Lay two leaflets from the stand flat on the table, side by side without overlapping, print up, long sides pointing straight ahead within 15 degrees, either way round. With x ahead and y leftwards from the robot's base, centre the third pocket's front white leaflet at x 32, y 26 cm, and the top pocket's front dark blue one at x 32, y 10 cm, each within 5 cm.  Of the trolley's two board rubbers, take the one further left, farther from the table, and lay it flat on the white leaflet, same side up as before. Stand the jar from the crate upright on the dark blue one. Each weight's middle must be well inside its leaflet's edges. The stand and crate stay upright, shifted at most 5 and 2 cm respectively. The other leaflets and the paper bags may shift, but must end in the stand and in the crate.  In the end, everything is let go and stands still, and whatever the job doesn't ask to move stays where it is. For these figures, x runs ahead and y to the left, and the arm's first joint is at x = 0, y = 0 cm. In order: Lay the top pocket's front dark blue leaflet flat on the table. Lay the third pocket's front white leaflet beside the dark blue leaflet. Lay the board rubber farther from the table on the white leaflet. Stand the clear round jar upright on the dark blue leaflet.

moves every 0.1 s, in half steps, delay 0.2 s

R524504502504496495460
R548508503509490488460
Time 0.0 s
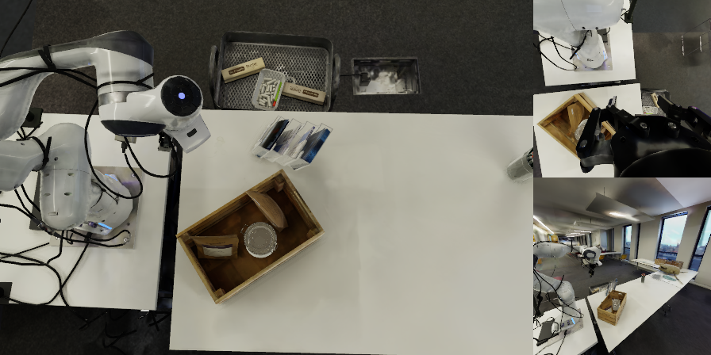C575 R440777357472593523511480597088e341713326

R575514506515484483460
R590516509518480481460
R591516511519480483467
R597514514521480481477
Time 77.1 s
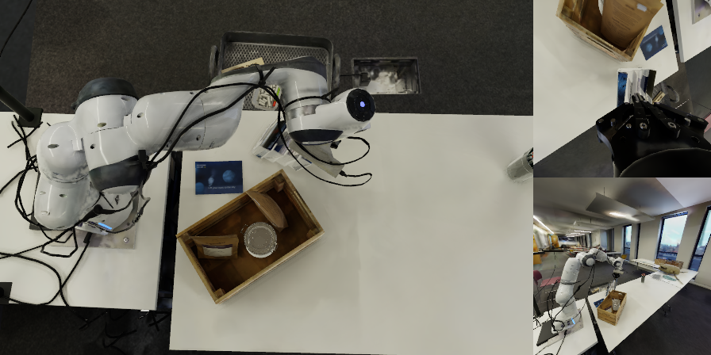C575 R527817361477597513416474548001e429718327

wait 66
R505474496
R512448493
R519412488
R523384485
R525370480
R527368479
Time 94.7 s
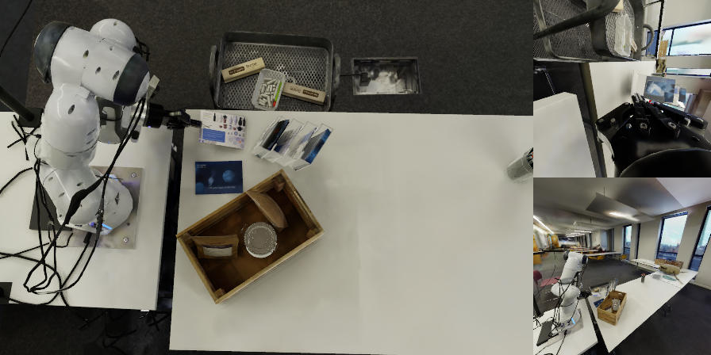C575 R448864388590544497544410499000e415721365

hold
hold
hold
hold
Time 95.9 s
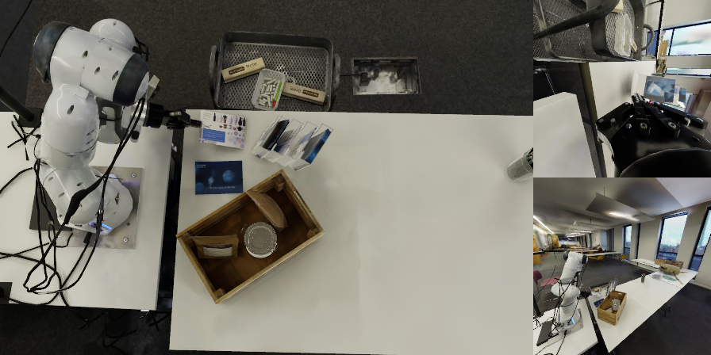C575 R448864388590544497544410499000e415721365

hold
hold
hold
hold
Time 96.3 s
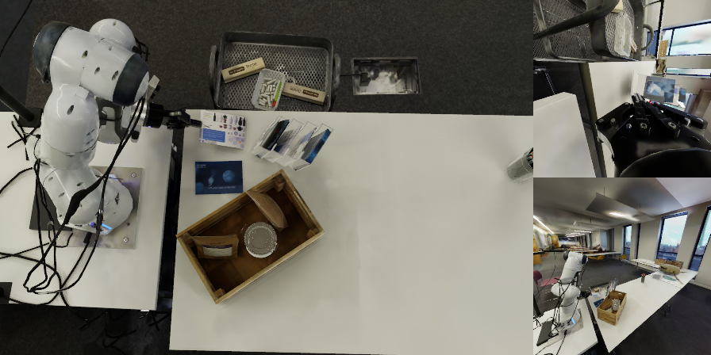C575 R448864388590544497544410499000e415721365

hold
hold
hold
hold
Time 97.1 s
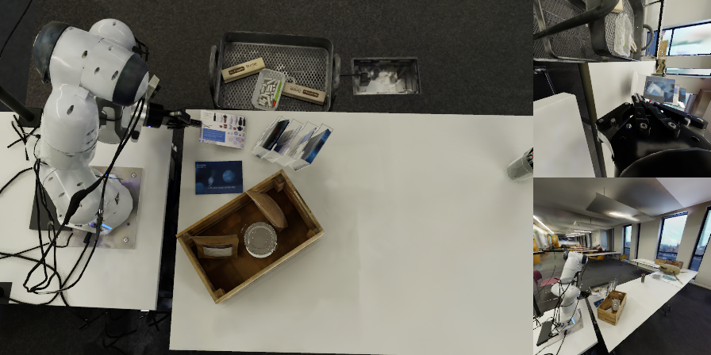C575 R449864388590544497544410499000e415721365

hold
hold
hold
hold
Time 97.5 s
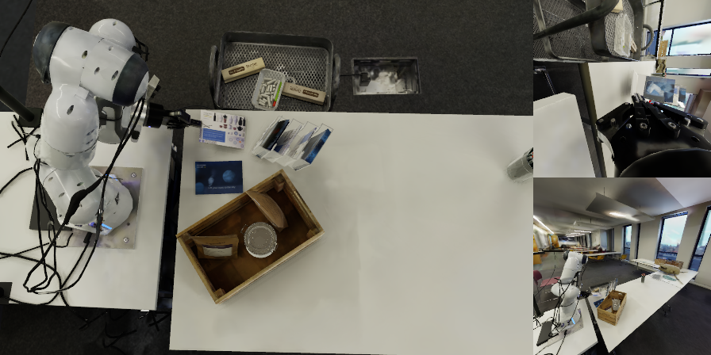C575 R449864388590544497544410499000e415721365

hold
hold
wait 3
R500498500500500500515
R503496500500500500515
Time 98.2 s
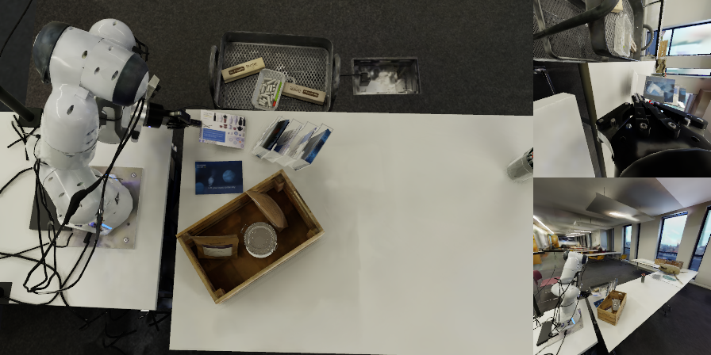C575 R449864388590544497544410499000e415721365

R498510501499500508513
R496524501499500516500
R491540502501500527500
R491550505501498534500
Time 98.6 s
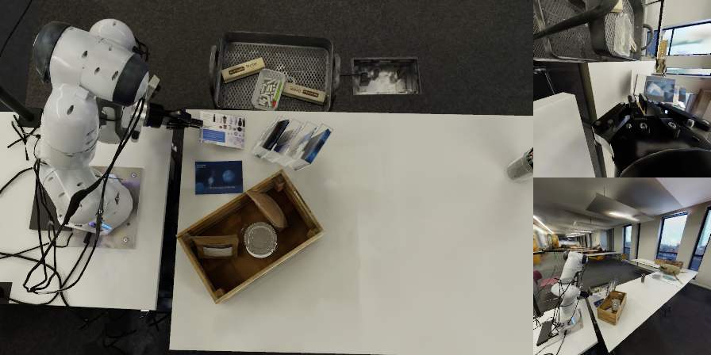C575 R448865388589545497545411498015e415721364

R496546508502498536500
R500540510501496534500
R487514513500496523500
R472492516501496514500
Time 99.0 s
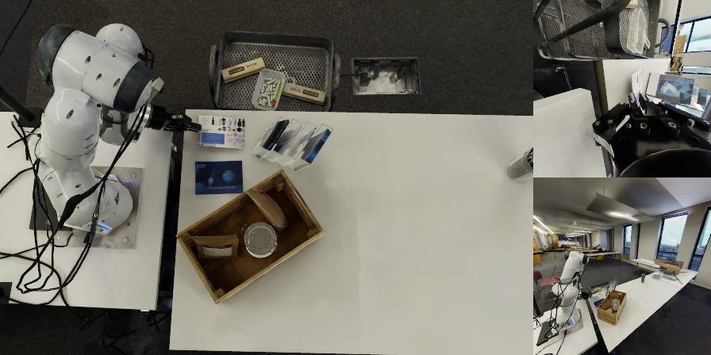C575 R446871387582558496558418497016e417720362

R475446527500494507500
R482408532501496504500
R505378542502506506500
R522362549505514509500
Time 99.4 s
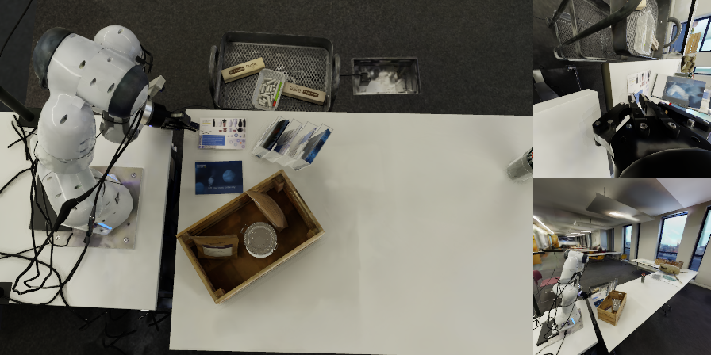C575 R444871389577564496564423497016e414717358

R536380553507526512500
R542406561512532516500
R540436562513538520500
R539460564512540526500
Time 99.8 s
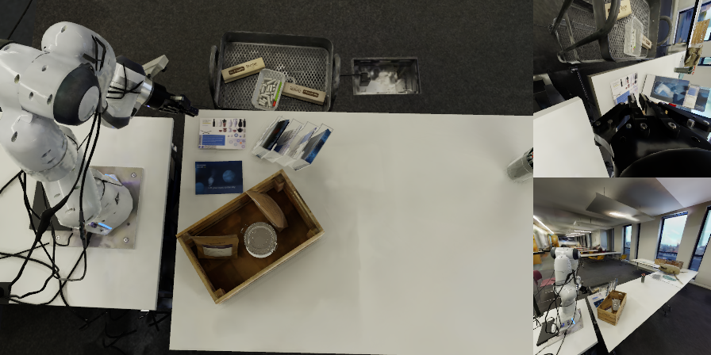C575 R446855396572568489567427488016e396707349

R539476564513542530500
R538484566514544532500
R538496569516544533500
R536508573516544533500
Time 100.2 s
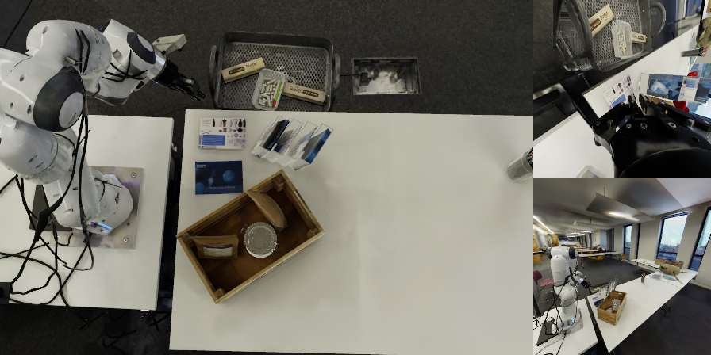C575 R452846404562575479569434469016e391706346

R537520575516544533500
R537530575517544535500
R537542578518542537500
R537552580520542535500
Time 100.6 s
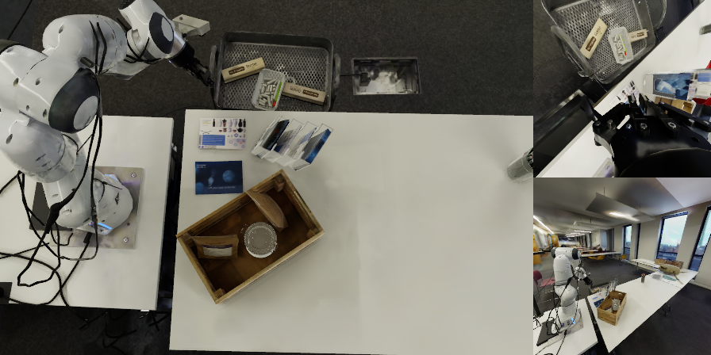C575 R458843413547585475567448447016e399708347

R536562583521540534500
R533570586524540535500
R522560564516530528500
R520566568520530525500
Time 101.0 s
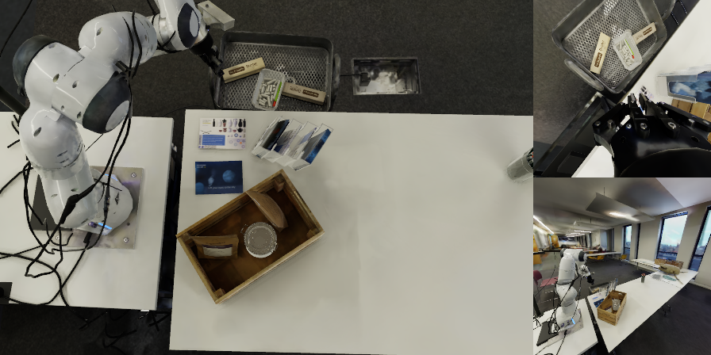C575 R464847424530593478560464429016e412713350

R519568571523530523500
R514560565520528520500
R516560561520526520500
R514556557517526519500
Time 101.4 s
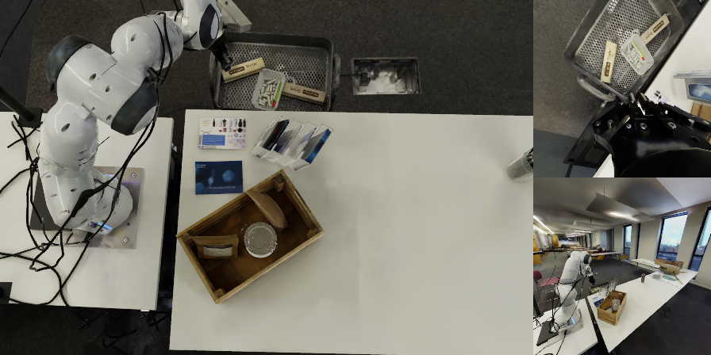C575 R468854432517597484553477418016e422719353

R513552553516524518500
R511548547515522516500
R506542538513516513500
R503538533511514511500
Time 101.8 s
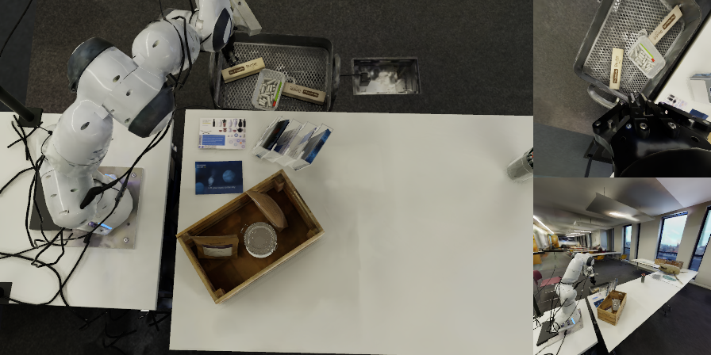C575 R471859438509599491546488412016e429725354

R502534529509514511500
R501532527507514510500
R501532527507512510500
R502534526507512510500
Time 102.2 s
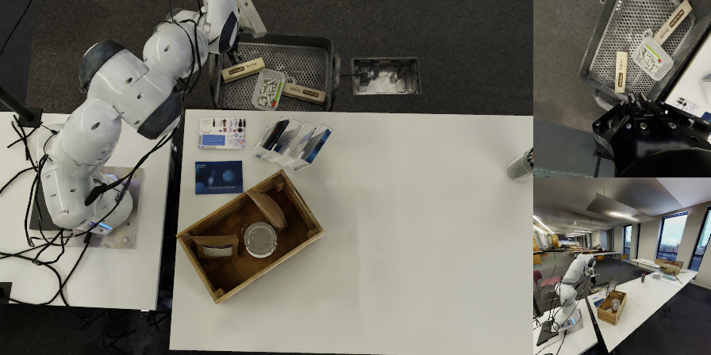C575 R472862442505600495542494409016e433728355

R501534524507512510500
R500530520506510508500
R497526515503508508500
R496522511502506506500
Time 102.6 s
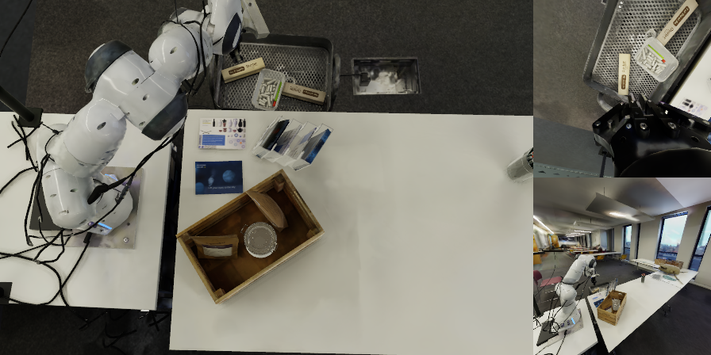C575 R473863444503600498539497408016e435730355

R495520509502506506500
R495520509502506506500
R493520508502506506500
R493518508501504504500
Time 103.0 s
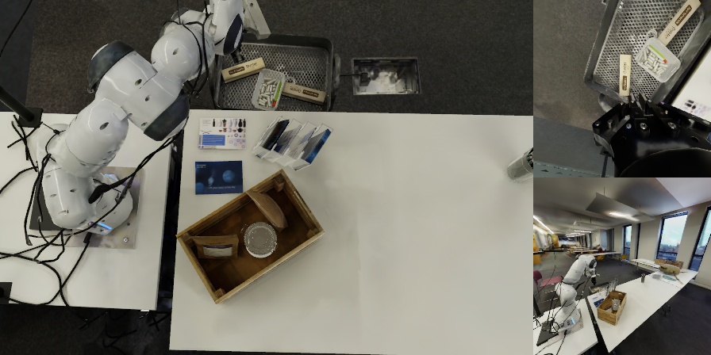C575 R474864445502600499538498407016e436731355

R496514505
R499508506
R501502504
hold
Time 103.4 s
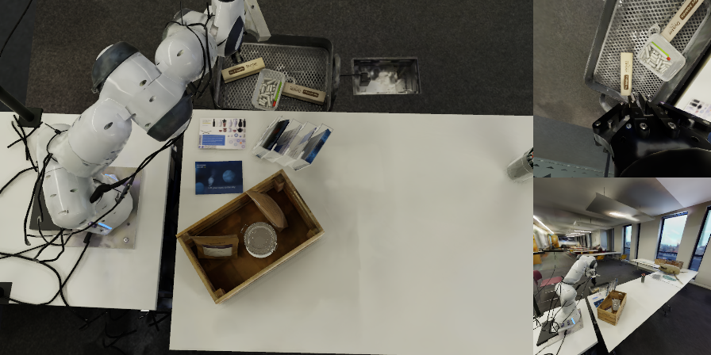C575 R473866445500600500536500407016e437733356

hold
hold
hold
R499498496
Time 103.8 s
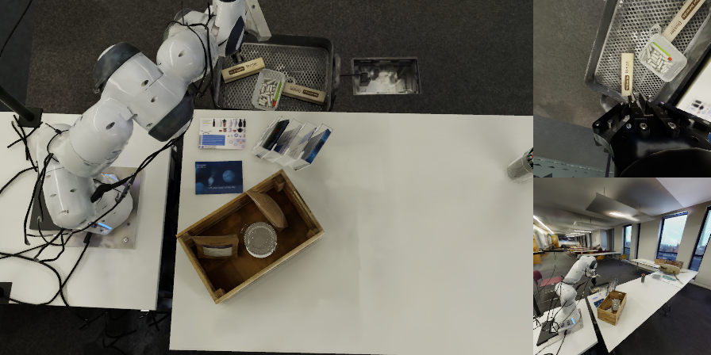C575 R473867446500600500536500407016e438734356

R499498496
R501496494
R502496496
R500496497
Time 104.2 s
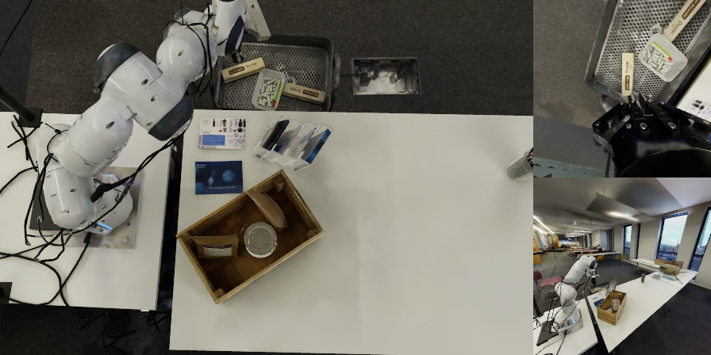C575 R473867446500600500536500407016e438734356

R500496497
R500496497
R500496497
R500496497
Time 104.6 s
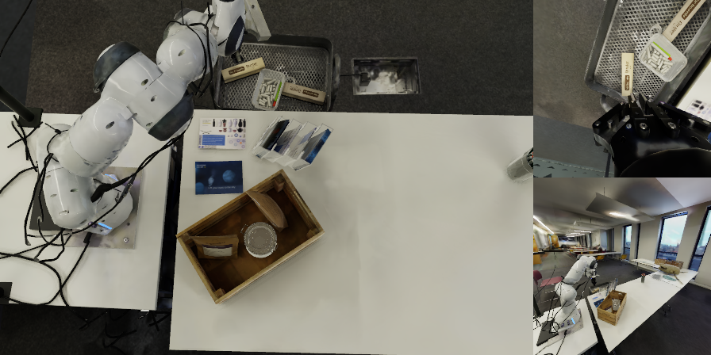C575 R473867446500600500536500407016e438734356

R499498496
R498498497
R498500497
R496500495
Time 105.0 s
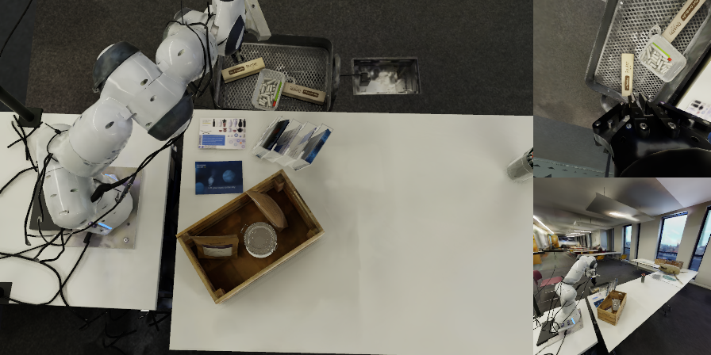C575 R473866446500600500536500407016e437733356

R496500495
R496500495
R498500497
hold
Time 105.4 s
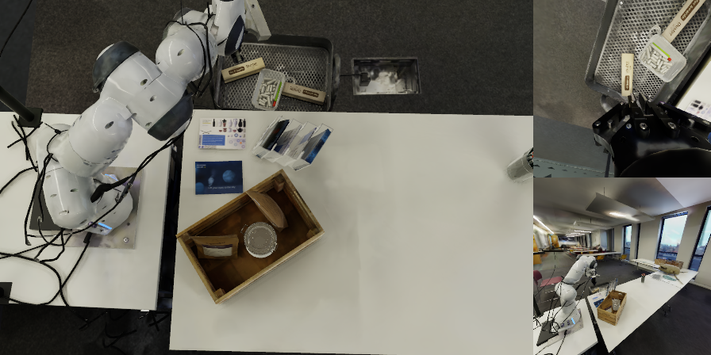C575 R473866446500600500536500407016e437733356

hold
hold
hold
hold
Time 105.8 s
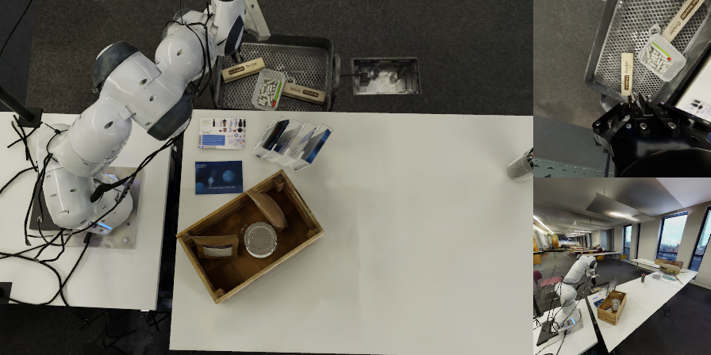C575 R473866446500600499536499407016e437733356

hold
hold
hold
hold
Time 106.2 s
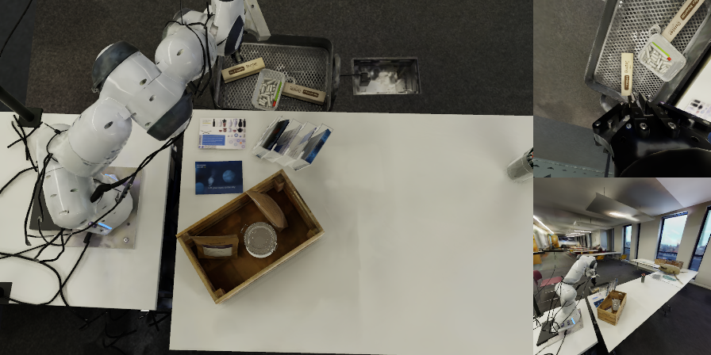C575 R473866446500600499536499407016e437733356

hold
hold
hold
hold
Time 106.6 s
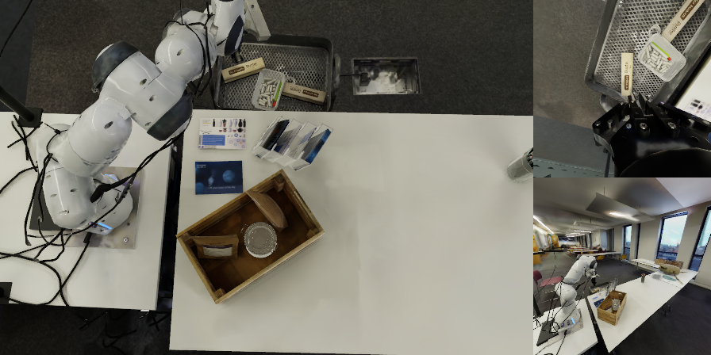C575 R473866446500600499536499407016e437733356

hold
hold
hold
hold
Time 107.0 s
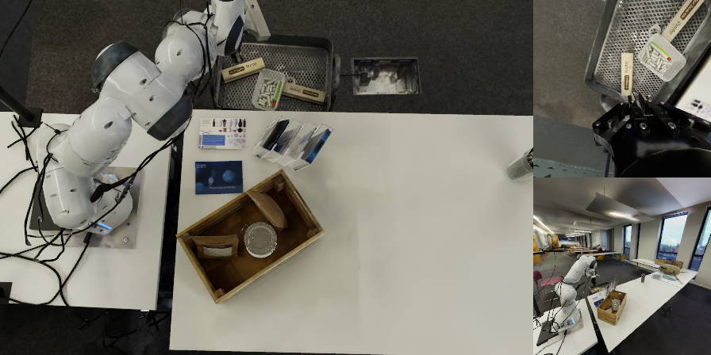C575 R473866446500600499536499407016e437733356

hold
hold
hold
hold
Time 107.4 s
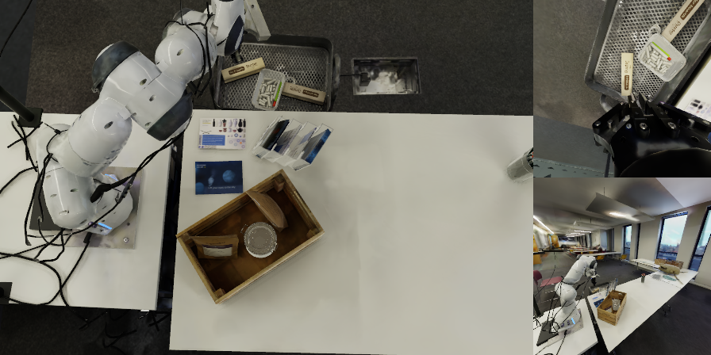C575 R473866446500600499536499407016e437733356

hold
hold
hold
hold
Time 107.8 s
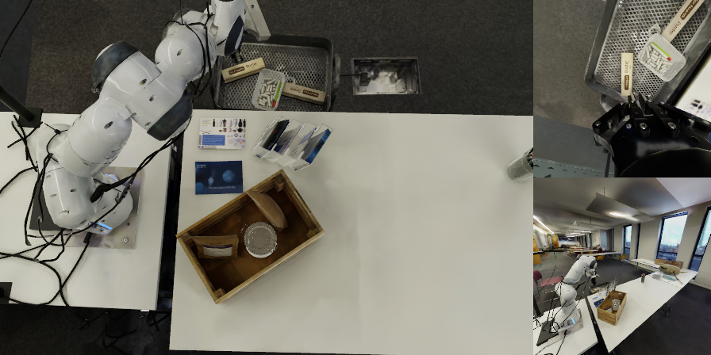C575 R473866446500600499536499407016e437733356

hold
hold
hold
hold
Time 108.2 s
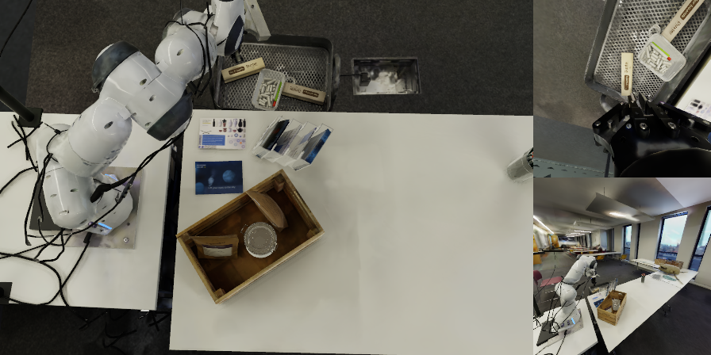C575 R473866446500600499536499407016e437733356

hold
hold
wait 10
R506526508500500500540
R509552515500502500540
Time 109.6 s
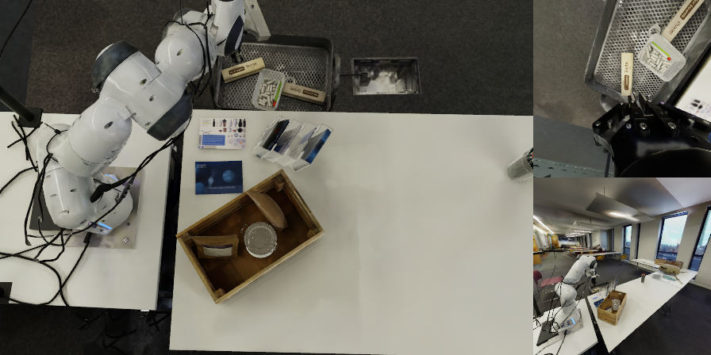C575 R473866446500600499536499407016e437733357

R513580523500502500540
R516602533503500500534
R519602538504500499525
R521608537506498498515
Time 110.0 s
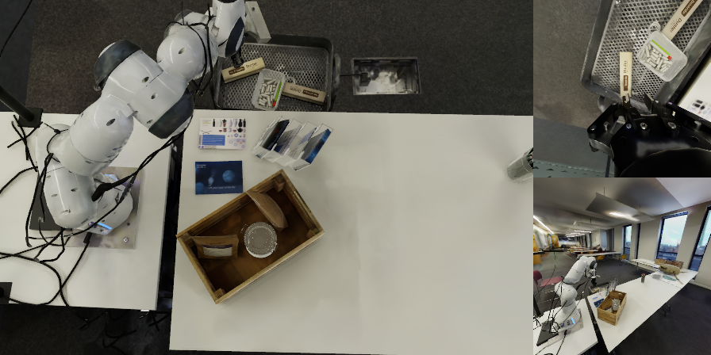C575 R473871445500600497534498406043e438736359

R521604534506498498506
R519592531506498498500
R516582528506498498500
R515572523506498495500
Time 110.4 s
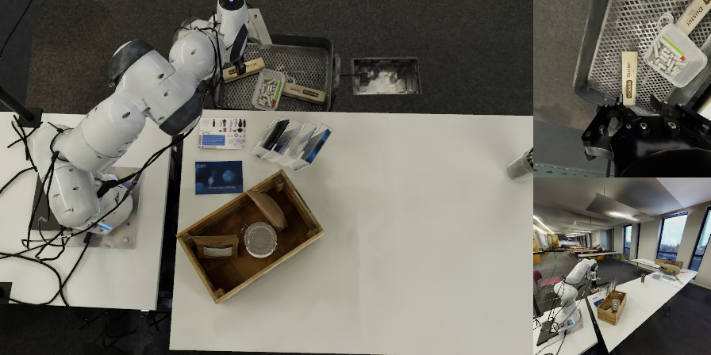C575 R474883447499600497534498406063e442744363

R514564522506498495500
R512558519506498495500
R509548518505498496500
R509544518505498496500
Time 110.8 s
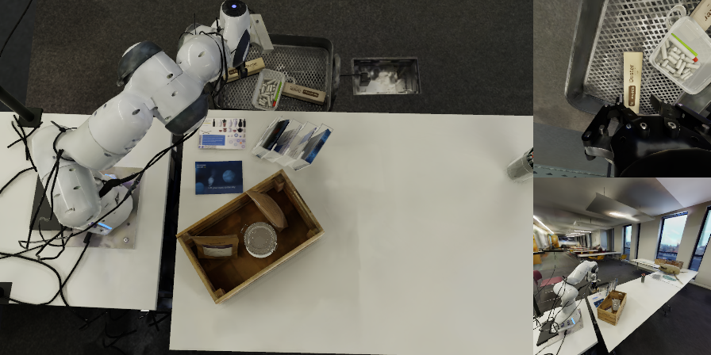C575 R474891448498600497534498406063e444750366

R509540518506498495500
R509540515506498495500
R508542514506496495500
R508542514505496496500
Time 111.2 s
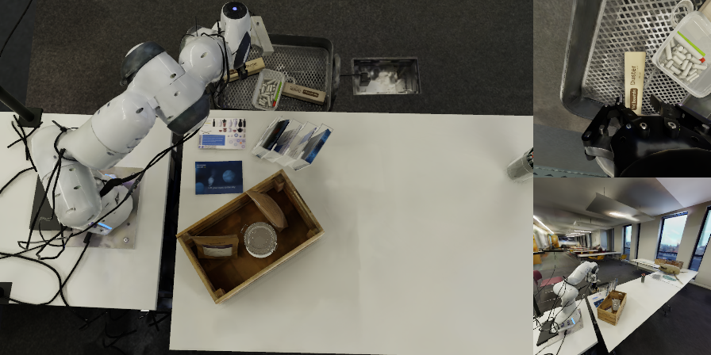C575 R475894449498600497533498406062e444753367

R507538515505496496500
R508532517505498496500
R507526515505496496500
R508524514505496496500
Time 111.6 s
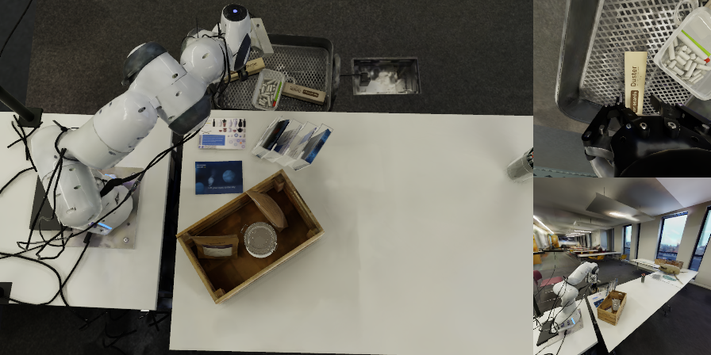C575 R475897449498600497533498406062e445755368

R507522512505496496500
R507524512505496496500
R506522511505498496500
R503518508
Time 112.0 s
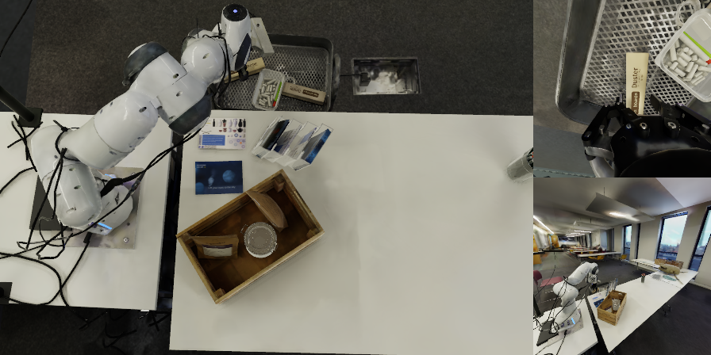C575 R475897449499600498534498406062e445756368

R501508504
hold
R501494502
R500494500
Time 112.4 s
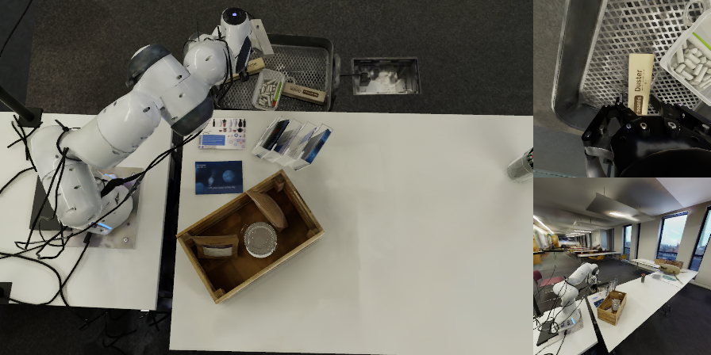C575 R475901450500600499535499406062e446758368

R499494498
R499496496
R499496496
R499496496
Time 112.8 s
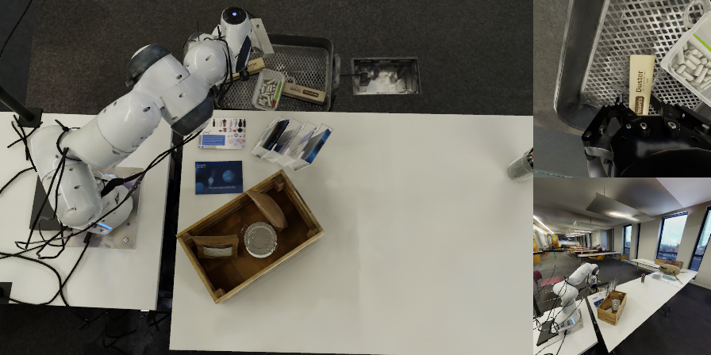C575 R476900451500600500535500406062e446758369

R499496496
R499496496
R499496496
R499496496
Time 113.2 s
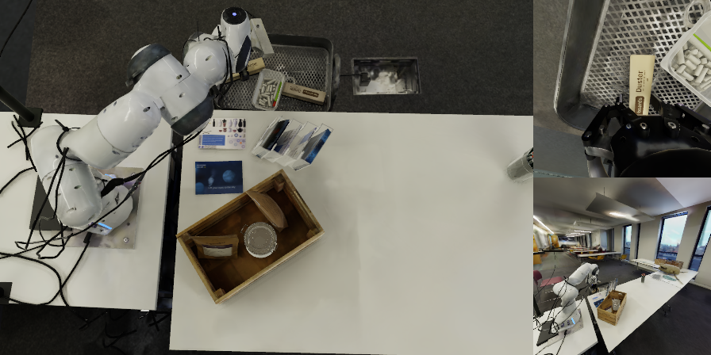C575 R476900451500600500535500406062e446758369

R499496496
R499496496
R499496496
R498498497
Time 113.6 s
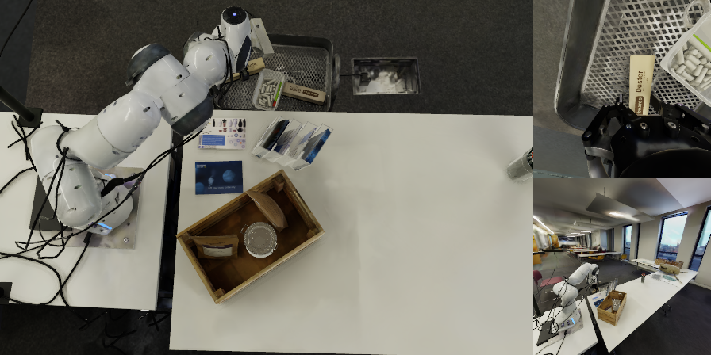C575 R476900451500600500535500406062e446758369

R496498495
R498500497
hold
hold
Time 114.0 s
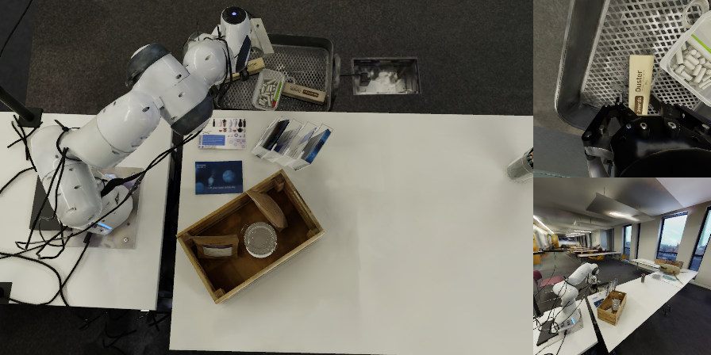C575 R476900451501600500535499406062e446758369

hold
hold
hold
hold
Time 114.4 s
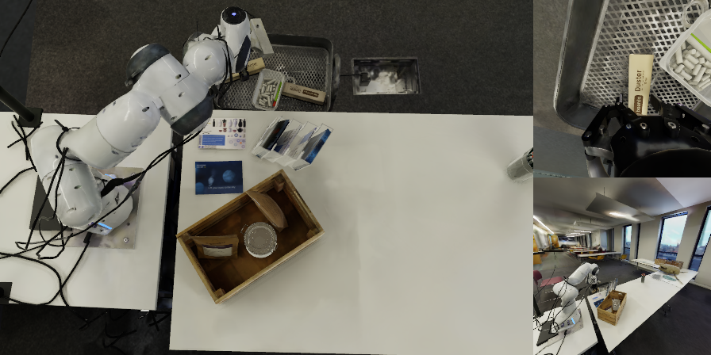C575 R476900451501600499535499406062e446758369

hold
hold
hold
hold
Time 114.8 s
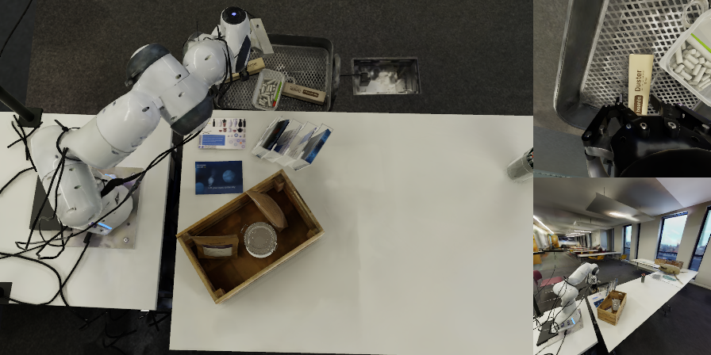C575 R476900451501600499535499406062e446758369

hold
hold
hold
hold
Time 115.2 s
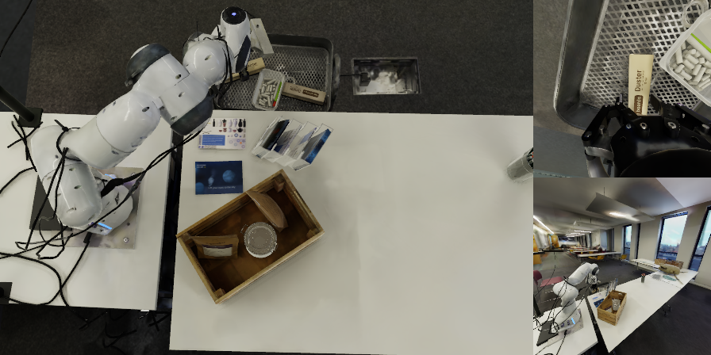C575 R476900451501600499535499406062e446758369

hold
hold
hold
hold
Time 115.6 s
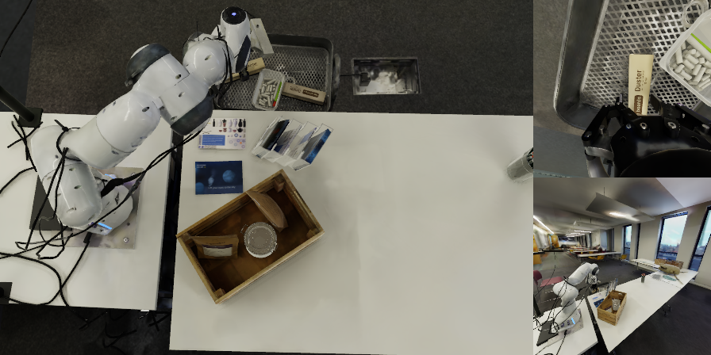C575 R476900451501600499535499406062e446758369

hold
hold
hold
hold
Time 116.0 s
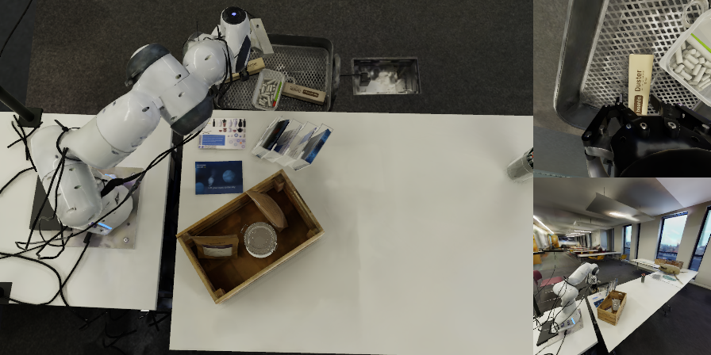C575 R476900451501600499535499406062e446758369

hold
hold
hold
hold
